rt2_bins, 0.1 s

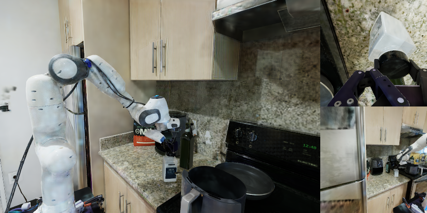R 547 -78 163, 28 -1 -96, 0 100 -1, 54. Camera -32 -728 569, 60 78 -15, 79 -61 1

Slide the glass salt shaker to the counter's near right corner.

0 118 126 128 128 128 128 214
